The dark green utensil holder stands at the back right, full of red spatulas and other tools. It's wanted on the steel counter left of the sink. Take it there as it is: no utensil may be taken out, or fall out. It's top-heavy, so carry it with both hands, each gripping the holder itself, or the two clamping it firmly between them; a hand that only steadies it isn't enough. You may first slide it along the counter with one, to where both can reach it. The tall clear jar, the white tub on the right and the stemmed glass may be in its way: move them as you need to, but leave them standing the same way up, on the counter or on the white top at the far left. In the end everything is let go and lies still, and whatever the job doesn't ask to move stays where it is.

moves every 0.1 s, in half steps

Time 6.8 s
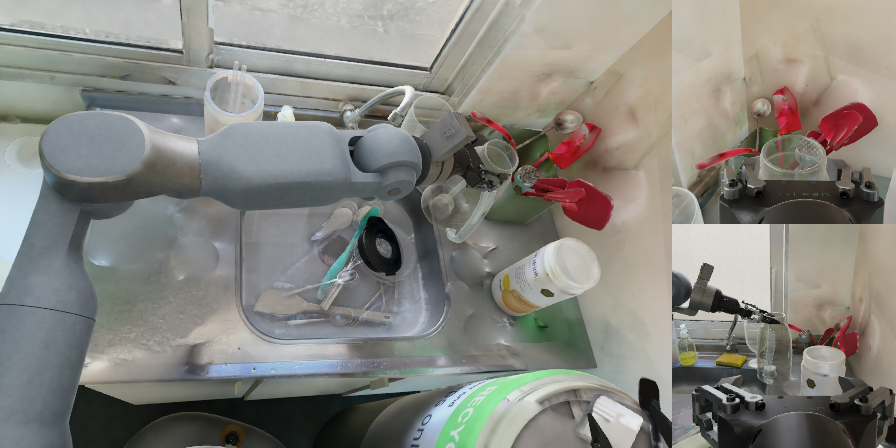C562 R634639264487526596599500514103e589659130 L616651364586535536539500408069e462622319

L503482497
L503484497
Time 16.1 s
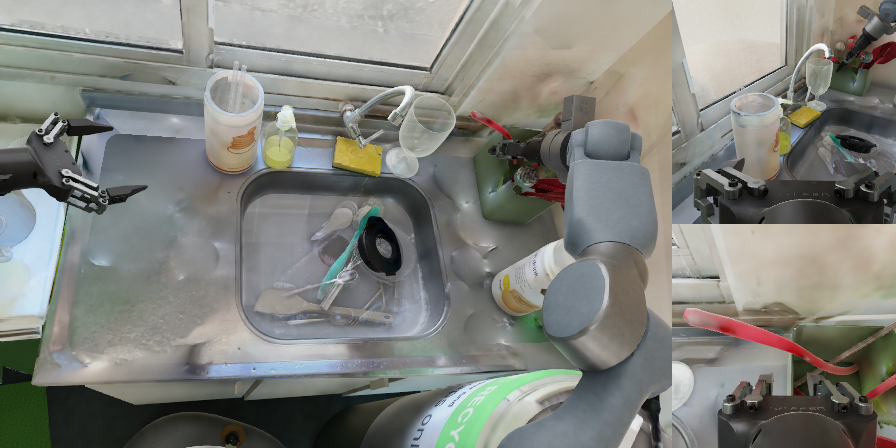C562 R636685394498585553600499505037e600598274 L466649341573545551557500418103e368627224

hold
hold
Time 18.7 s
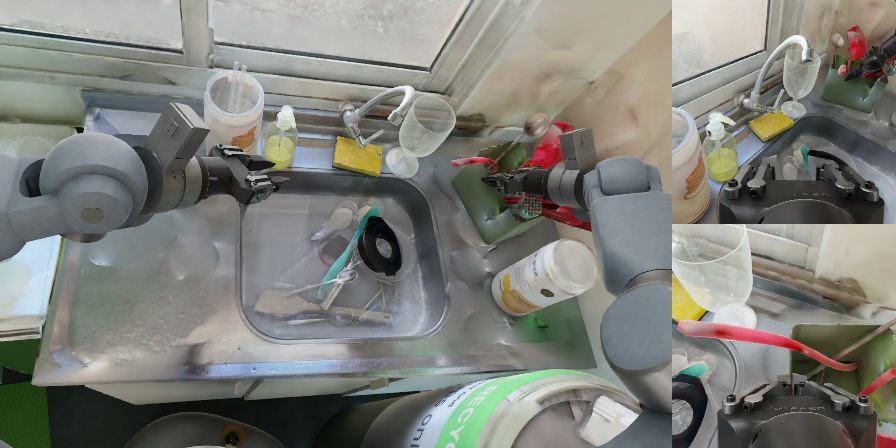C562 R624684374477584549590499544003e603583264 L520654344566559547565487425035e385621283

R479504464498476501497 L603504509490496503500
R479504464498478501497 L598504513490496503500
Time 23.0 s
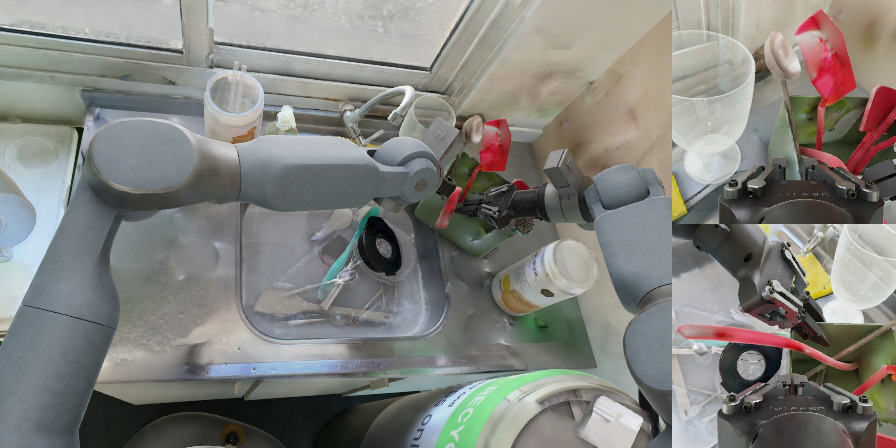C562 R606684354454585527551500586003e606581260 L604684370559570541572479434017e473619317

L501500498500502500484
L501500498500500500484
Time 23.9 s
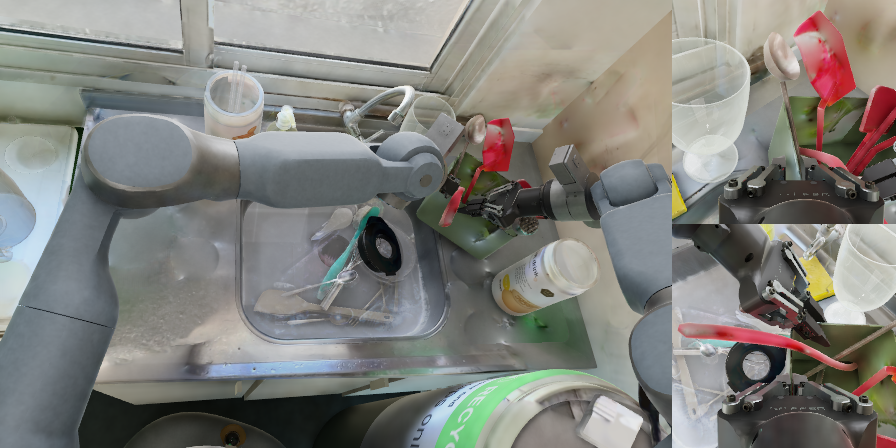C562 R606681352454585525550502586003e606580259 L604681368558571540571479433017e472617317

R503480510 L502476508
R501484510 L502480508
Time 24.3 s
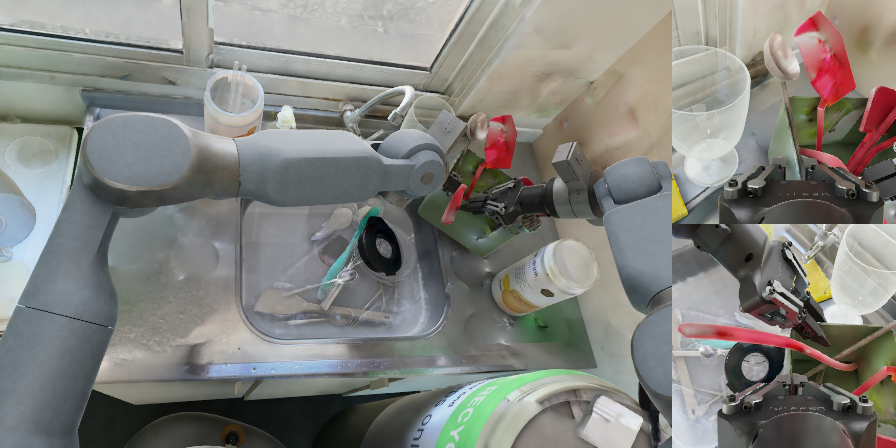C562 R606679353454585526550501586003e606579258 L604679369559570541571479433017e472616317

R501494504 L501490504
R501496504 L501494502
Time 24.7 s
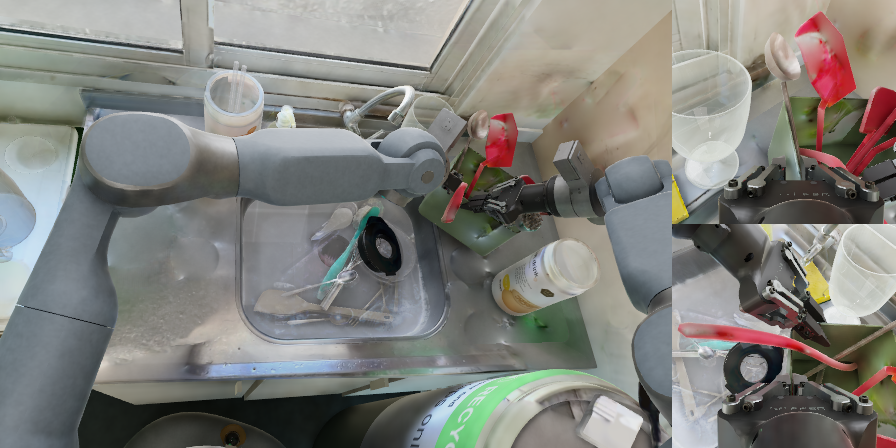C562 R606679353454585526550501586003e606579258 L604678370559570541572479434017e472616317

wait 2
R497496497 L497494497
R494490495 L494490493
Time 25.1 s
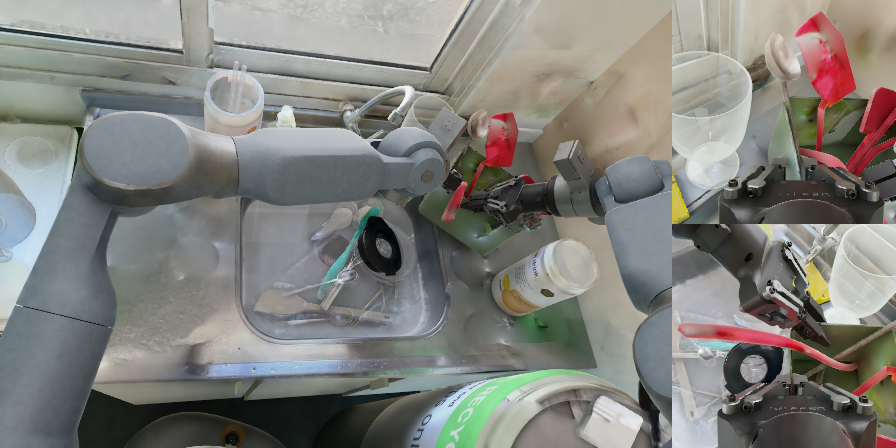C562 R606678353454585527550500586003e605578258 L603678370559570541572479433017e472615317

R489484491 L488482489
R486482487 L485480486
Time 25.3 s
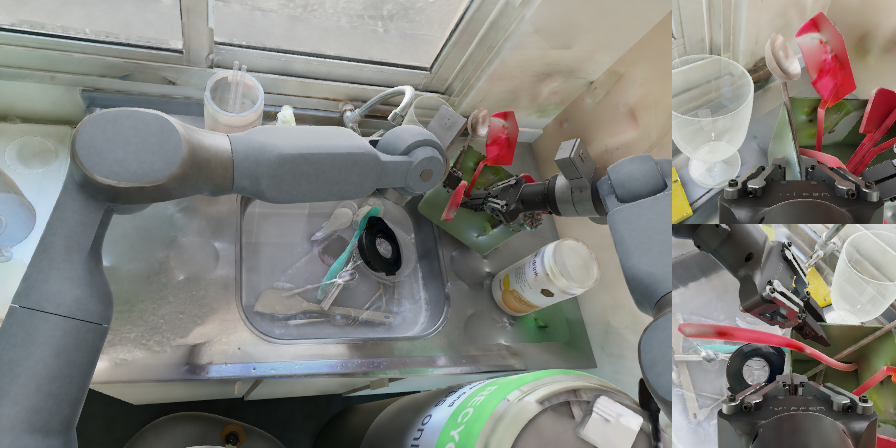C562 R604676353454585527550500586003e605576257 L602676369559569541572479434017e470614317

R482474482 L480472481500498500490
R479468477500498500497 L476466476
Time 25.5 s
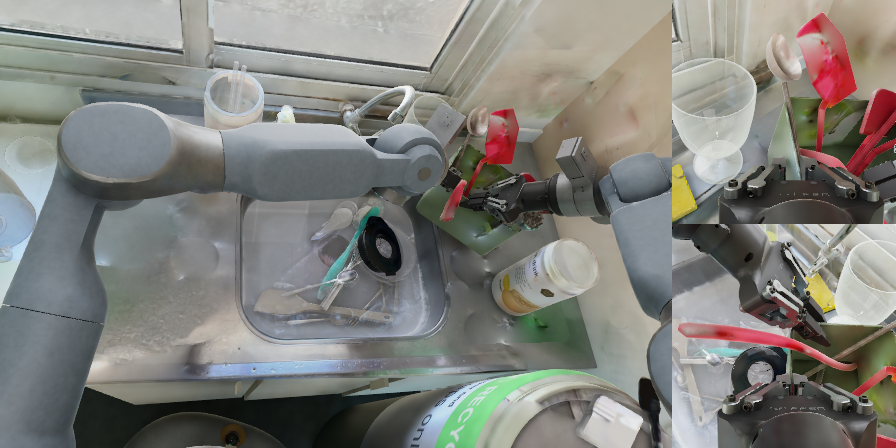C562 R602673351453584527550500587003e604573254 L600672367558569542572479434017e467612317

R468452470 L468452468
R460442464499496498497 L460442462498498501490
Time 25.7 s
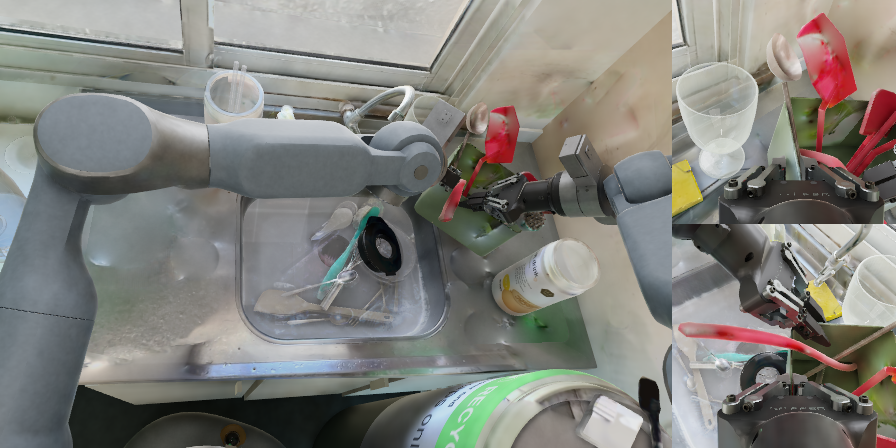C562 R599667348453584527549500587004e603569251 L596667364558570542573478435017e463609317

R452438458 L450436457
R447442453498494499497e491454440 L445440449500498500490
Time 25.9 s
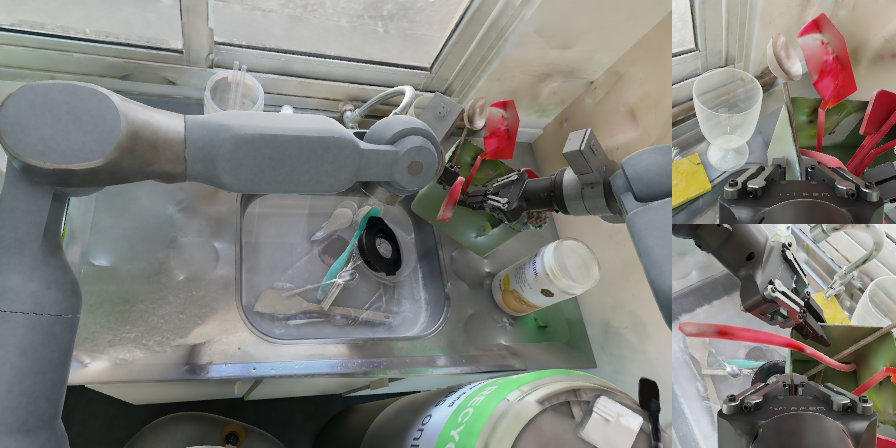C562 R593661344453584526548500588004e601564245 L591660361558570543574478436017e457606316

R439454447e494458437 L436452446
R432462445 L433460443501498502490
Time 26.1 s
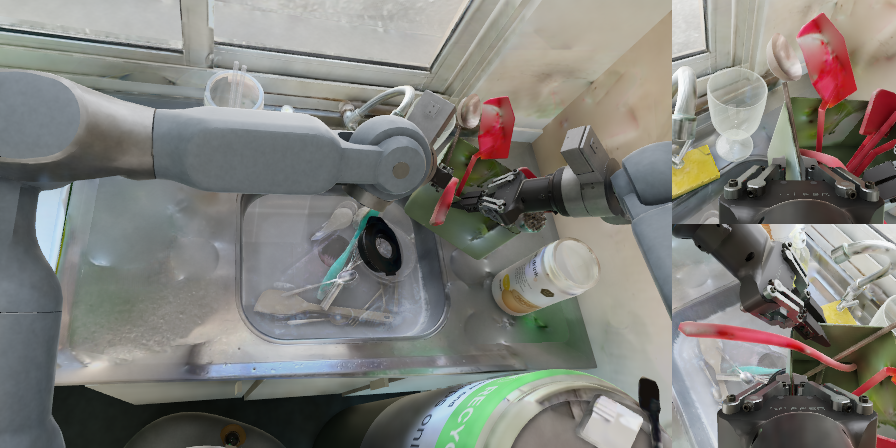C562 R587656340453584525547500588004e600560239 L584655356557570544575478437017e451603315

R427476442 L426474441
R422484442 L424482439
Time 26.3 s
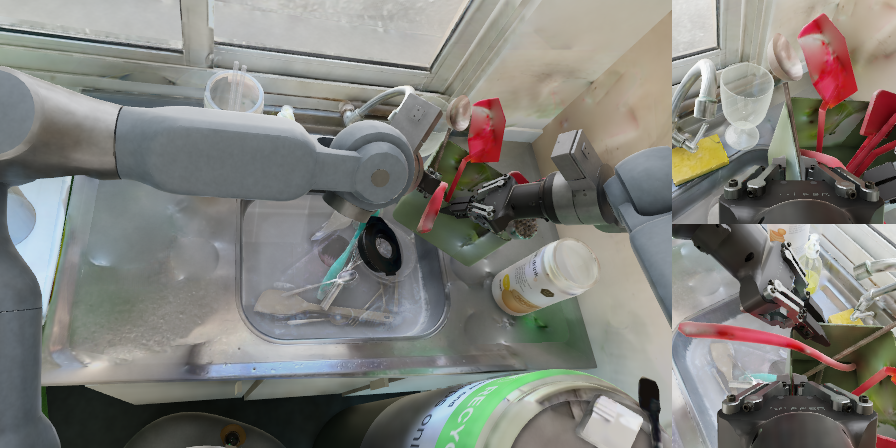C562 R579653334453584525547500588004e597555233 L576652351556570544576478438016e443601314

R420496440 L421494438
R420502440e492478444 L422500440
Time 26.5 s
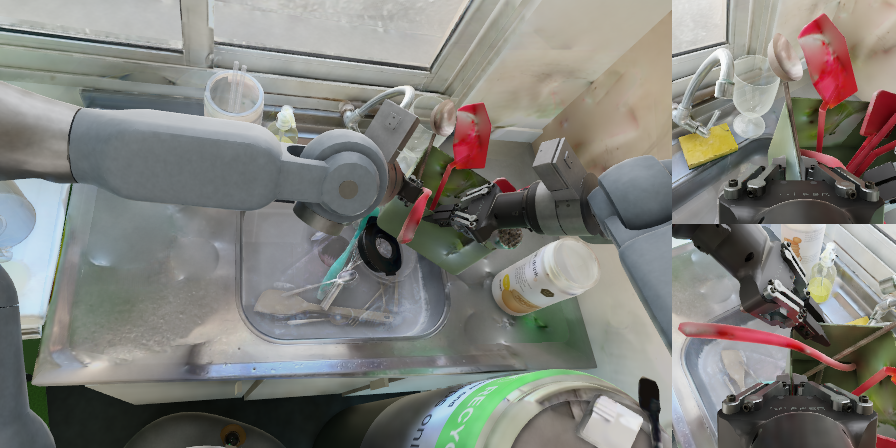C562 R571652329453584525547500588004e595552228 L568651346556570544576478438016e435601312

R417510443e496484451 L420508442e418522485
R414512448 L417508445e417528481
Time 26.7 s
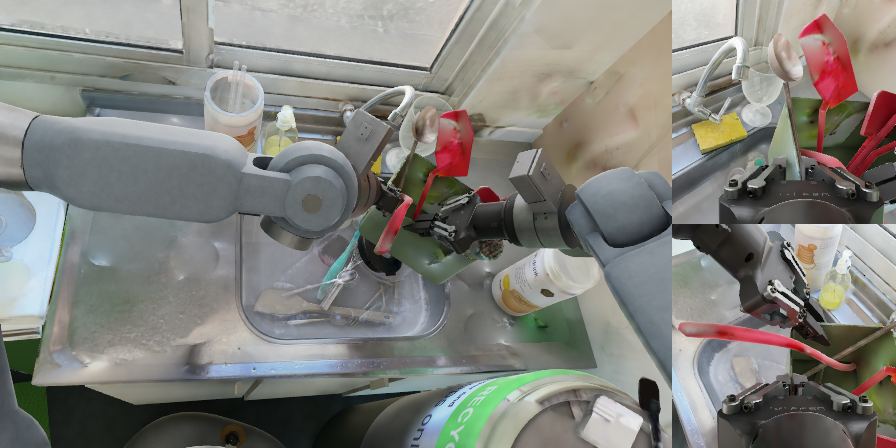C562 R563652325453584526547500588004e594550223 L560651341556570545576478438016e427602310

R413518453498496499497 L414514450
R412520457 L414518455500500500490
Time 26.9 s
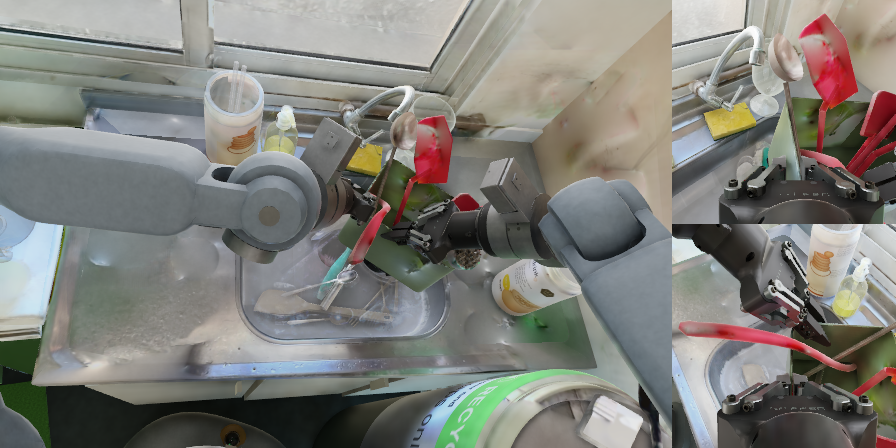C562 R554653321452584525546500589004e592549221 L550653337556570545576478439016e418605307

R413524465498494499497e493496496 L411520462500498500490
R412524472498490499497e500502506 L409522467501496502490
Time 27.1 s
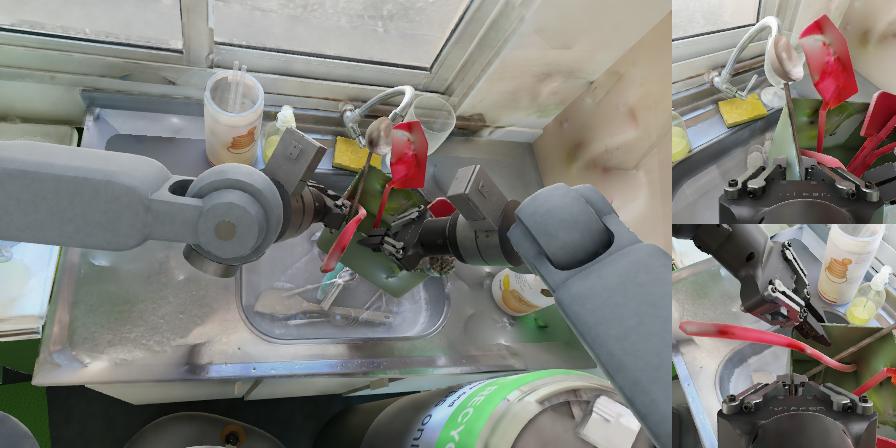C562 R545654318452584524544500590004e591548221 L541654335556569546577478440016e409607303

R411528480498490499497 L409524475501494502490
R412532484498492499497 L408530479499494502490
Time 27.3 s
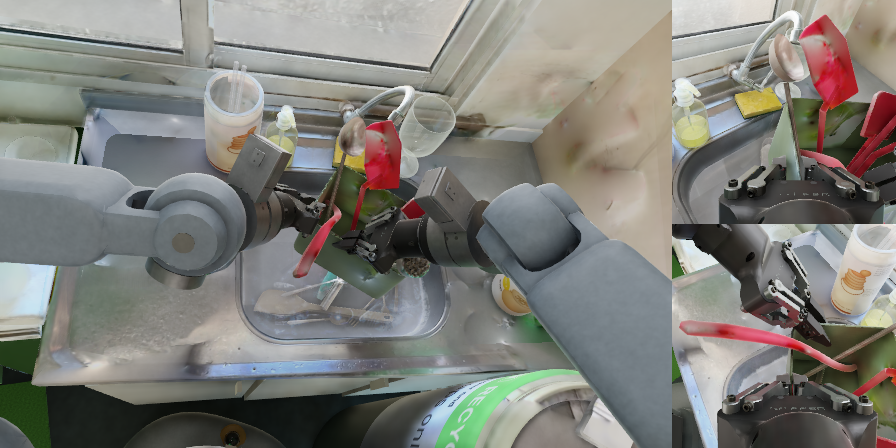C562 R535656317451584522541500591004e590548223 L531656334554569548579478443016e401610297

R413534486499492498497e494506537 L409532481499494502490
R415534488498490499497e504514541 L411532482500494500490
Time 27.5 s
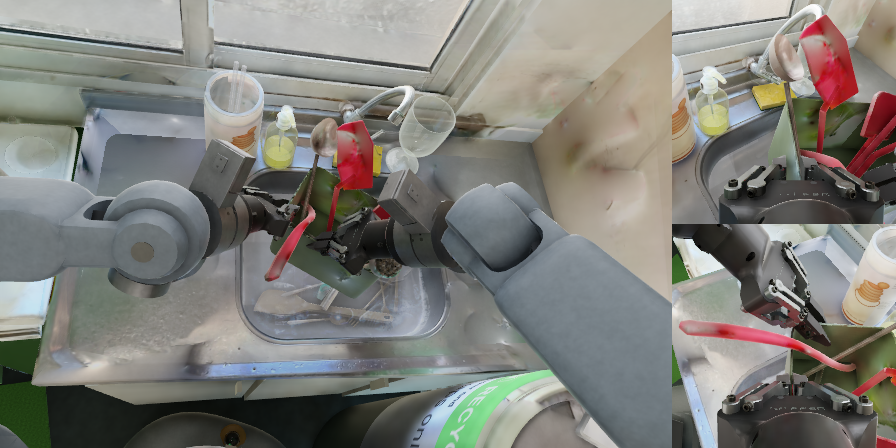C562 R526658317450584521538499592004e588549227 L522658333552569550581478445016e392613290

R413534488498490499497 L411532482500496500490
R413536488498492499496 L409534483499496502490
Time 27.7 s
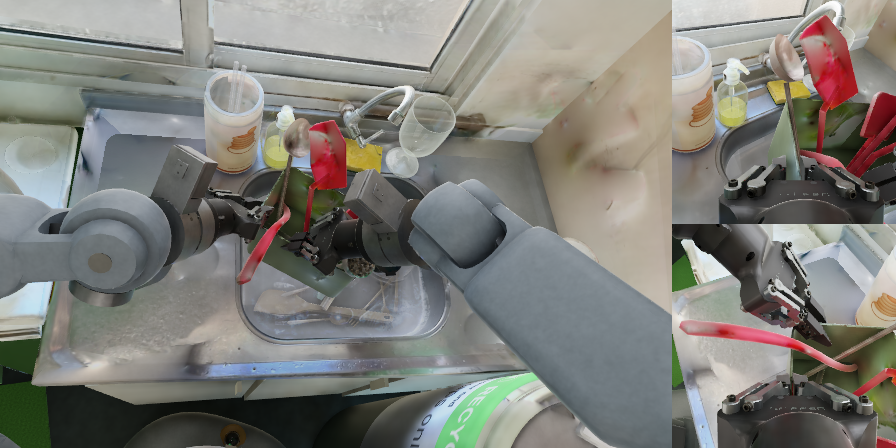C562 R517661316449584520536499593004e587550231 L512661332551569552582479447016e384617282

R415536488497492497496e493518554 L411534482499494502490
R416536490497490497496e504528562 L413534482498494501490
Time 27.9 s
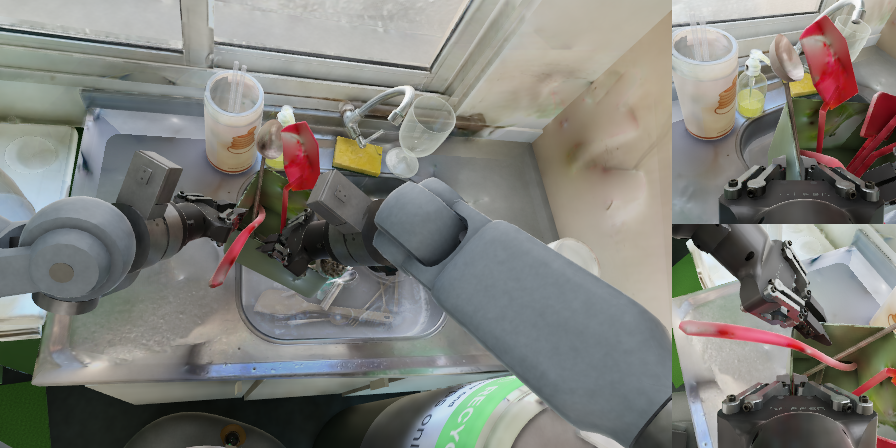C562 R508664315449584518533500594004e586551236 L502663332549569553584479449016e378622271

R414534490498490499496 L411532482498494501490
R414532492499492498496 L412532484498494501490
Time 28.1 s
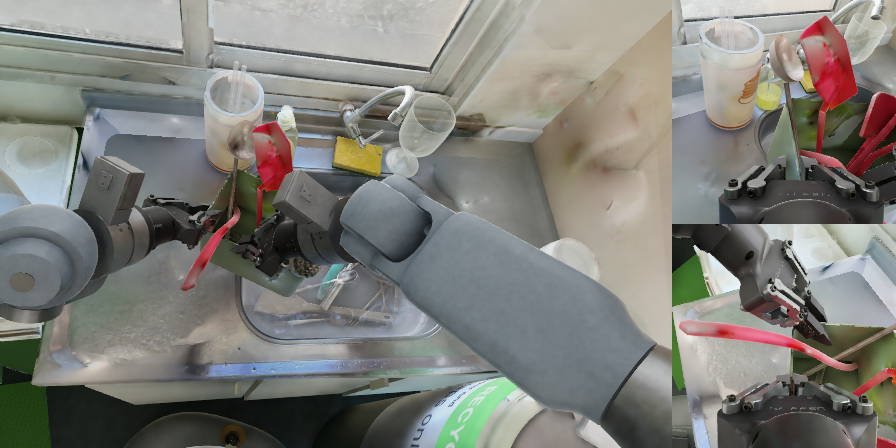C562 R499666315449584516530500595004e584553242 L492666331548569554585479452017e372626259

R416534491499492498496e488532566 L414532484496494501490
R416534491498492499496e499544573 L414532484496494499490
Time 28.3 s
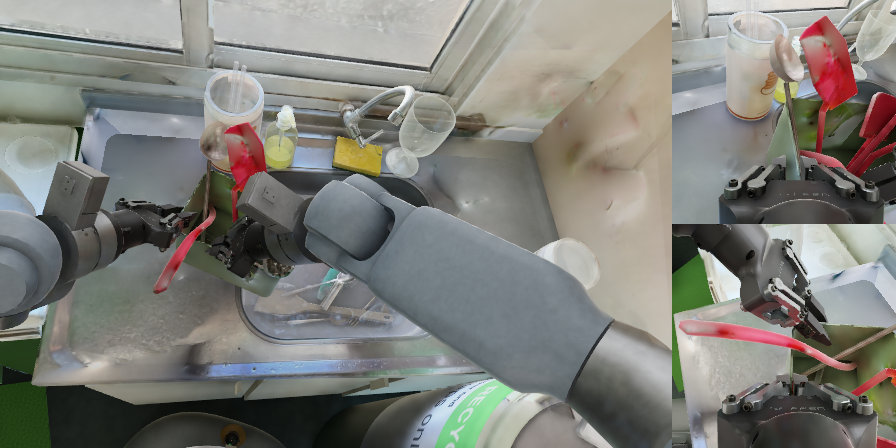C562 R492668315449584516528499596004e582555247 L485668330546569555586479454017e370630250

R416532491498492499496 L414532486498492499490
R417532493499490498496 L413534486498492501490
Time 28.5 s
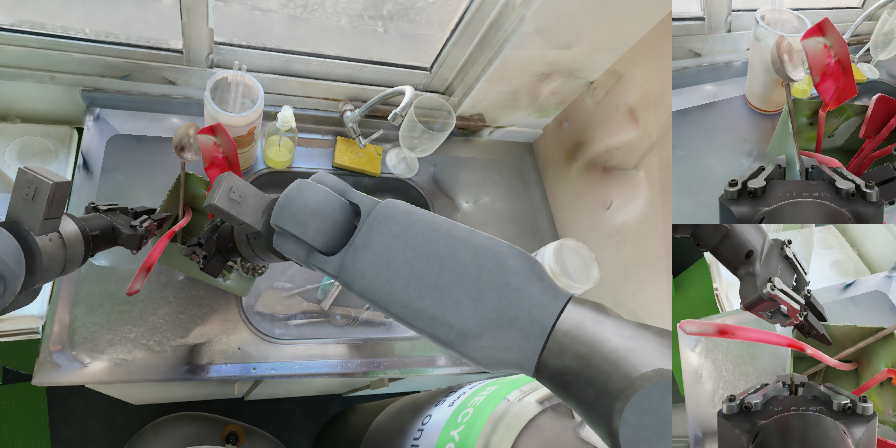C562 R483671314448584514525500597004e580558253 L476670330545569557587479456017e368634237

R423534494499490498496e476544566 L420534484496492501490
R427534492498490499496e487554569 L424536483496492501490
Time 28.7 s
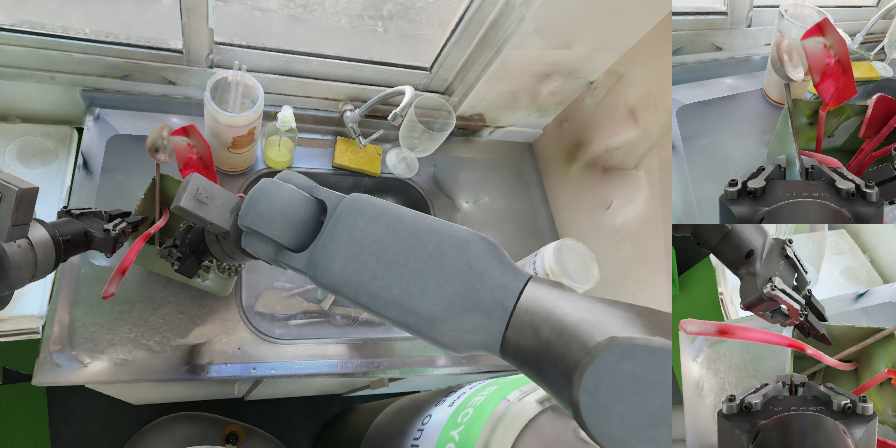C562 R472674313447584512521500598004e576563261 L465673329542569559589480459017e368630222

R440532495498494499496 L440534487496494499490
R451528498 L451530489e512466440
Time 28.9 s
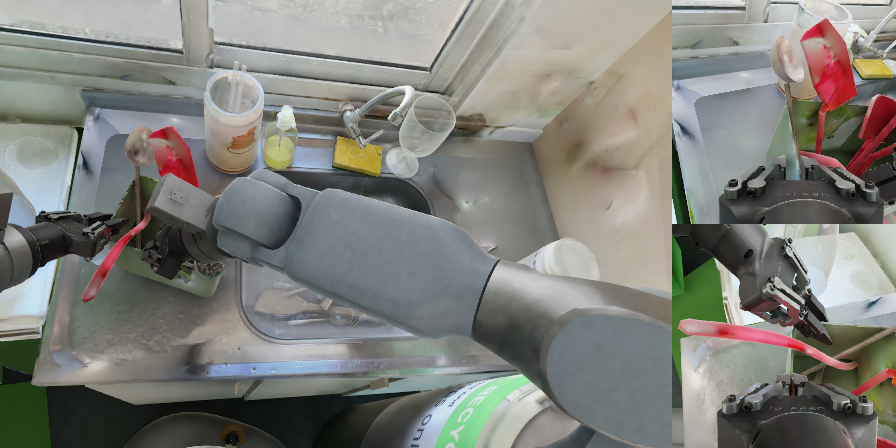C562 R466677313447584510519500598004e574567265 L458676328541569559590480461017e369627214

R466528498e490536536 L466530491e510466462
R475528499e503542537 L475530493
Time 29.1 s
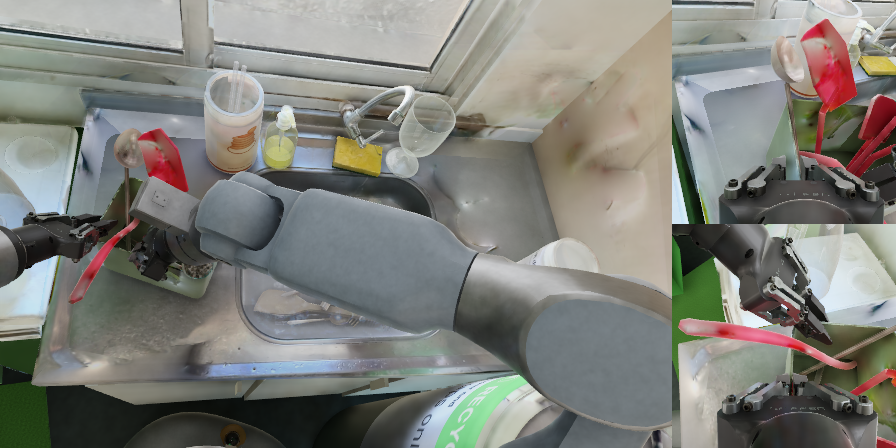C562 R463679313447584510519500598004e572570269 L455678328541569559590480461017e370624210

R489530499 L489532493
R498530499 L500532494
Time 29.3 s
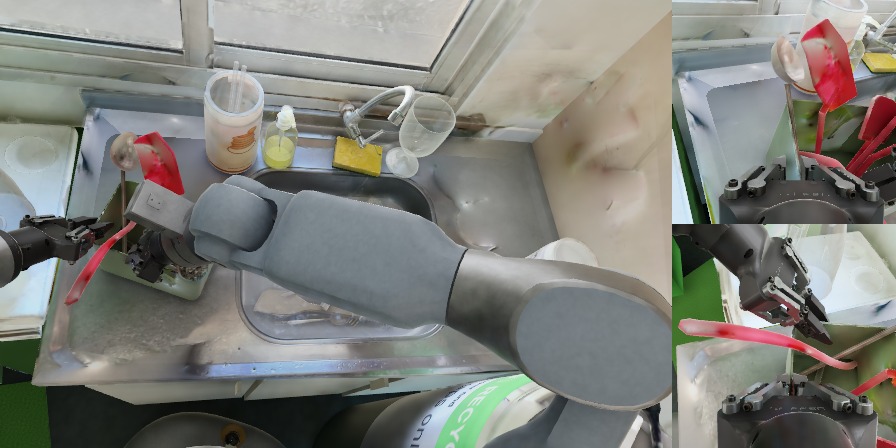C562 R461681313447584510519500598004e572572271 L454680328541569559590480461017e371624209

R502526499 L502528493
R502524499e512528519 L502526493
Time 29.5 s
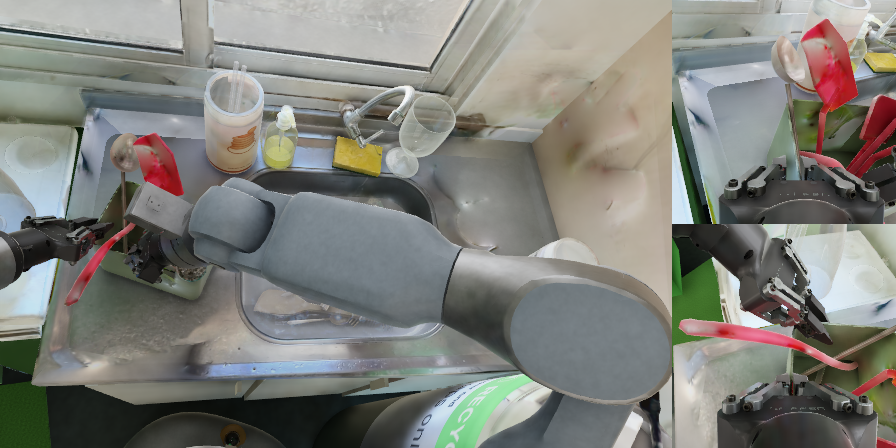C562 R461682313447584510519500598004e572573271 L453681329541569560590480462016e371623209

R503518497e513526517 L505520490
R505514496 L507514489
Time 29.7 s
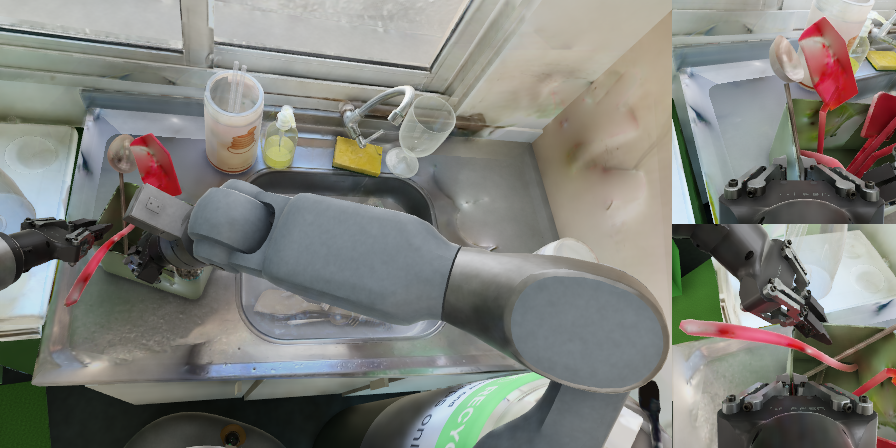C562 R461683313447584511519500598004e574576273 L453683329541569560590480462015e371623209

R507510496 L507510489
R507510496 L507510489
R507510496 L507510489
R507510496 L507510489
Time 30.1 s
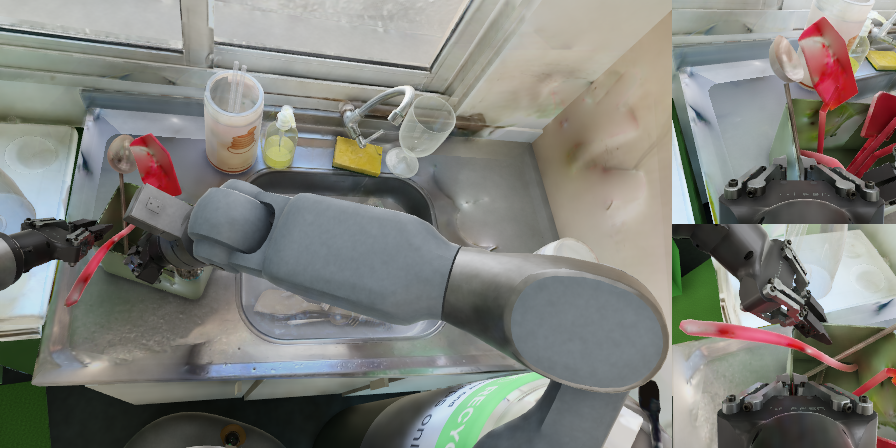C562 R461683313447584510519500598004e574576273 L453683328541569560590479462015e371623209

R507510496 L508508491
R505510496 L506506492
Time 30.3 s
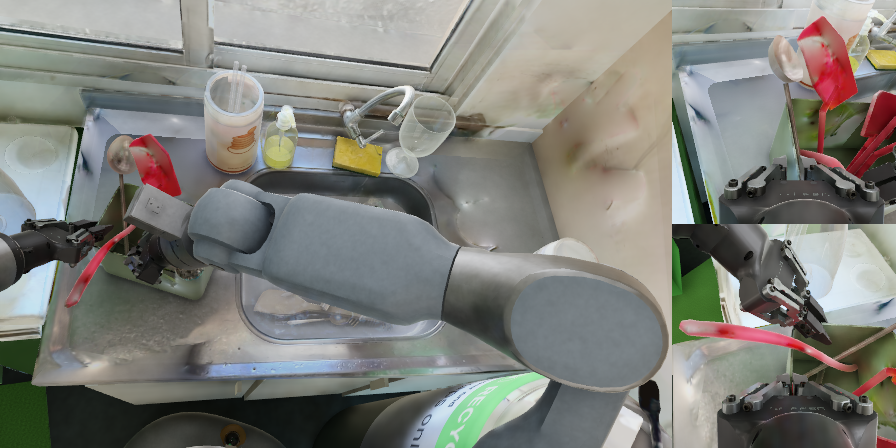C562 R461684313447584510519500598004e574576273 L453683328541569559590479462015e371623209

R506508498 L507504494
R506508498 L507504494
R506508498 L505504494
R506508498 L505504494
R506508498 L505504494
R506508498 L505504494
R506508498 L505502494
R506508498 L505502496
R506508498 L503502497
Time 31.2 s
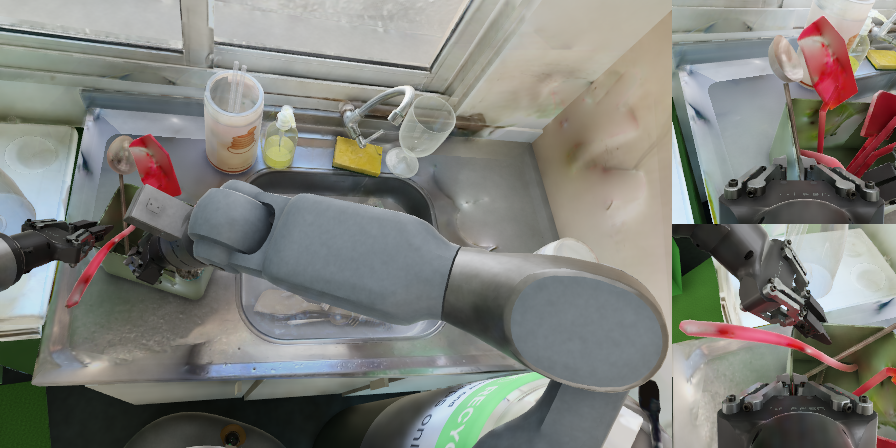C562 R461684313447584510519500598004e574576273 L453683328541569559590479462015e371623209

R506508498 L503502497
R505508496 L503502495
R505506496 L503502497
R504506499 L503502497
R504506499 L503502497
R504506499 L503502497
R504506499 L503502497
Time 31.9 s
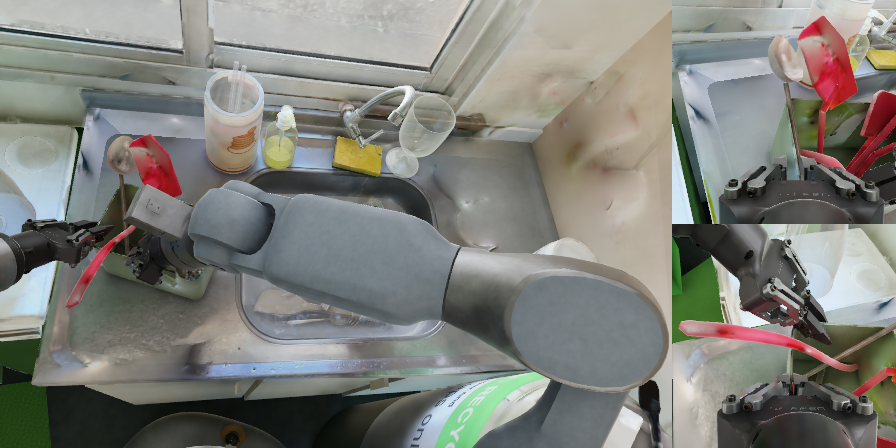C562 R461684313447584510519500598004e574576273 L453683328541569559590479462015e371623209

R504506499499498498522 L503502497500500500515
R504506499499498498522 L503502497500500500515
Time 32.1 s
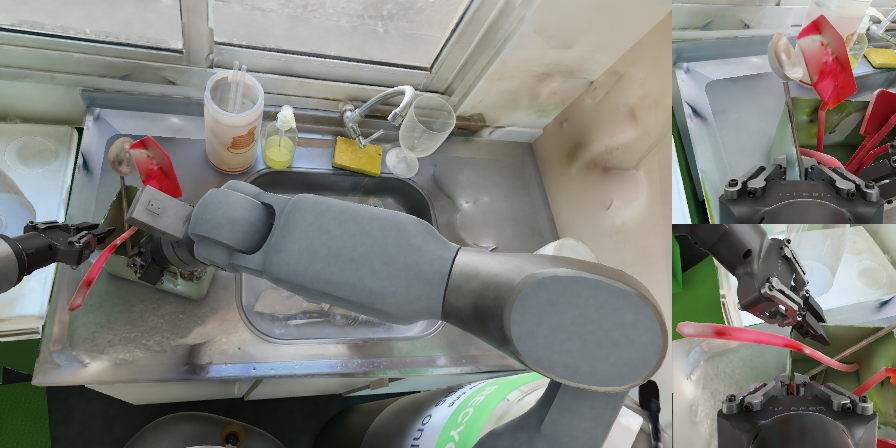C562 R462684313448585510519500598013e574576273 L455684327542570558589478461021e371623209

R501504498500500500518 L498500501500500500512
R497502490498498501506 L484498511
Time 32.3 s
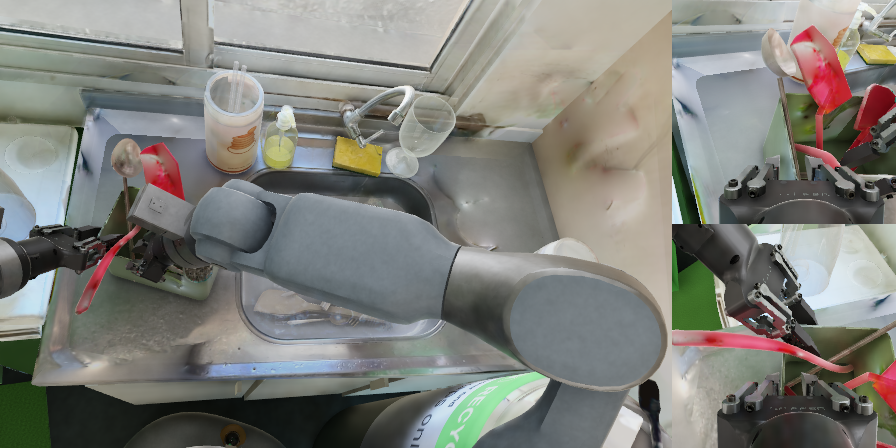C562 R462685314448585511519499598024e574576274 L456684326543570557589477460028e371623210

R497502490 L483496513503496503500
R496500495 L487496512
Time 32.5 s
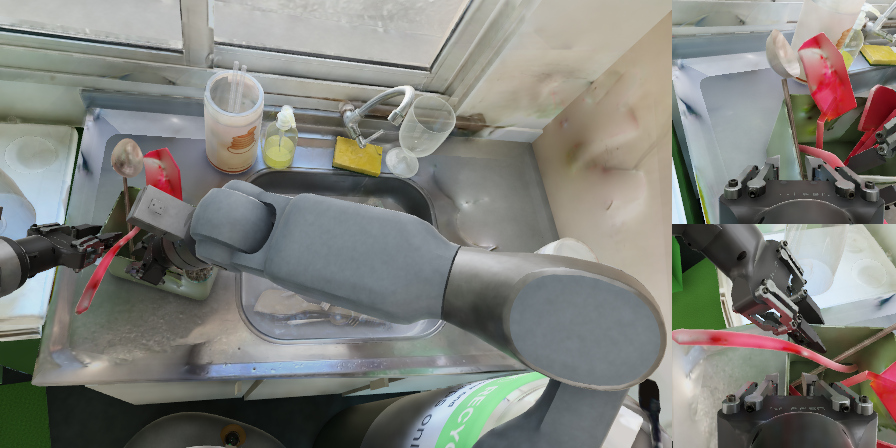C562 R462685313448585510519500598025e574576274 L455684326543570557589478461028e371623210

L492496509
R513474496 L489474499506498498500
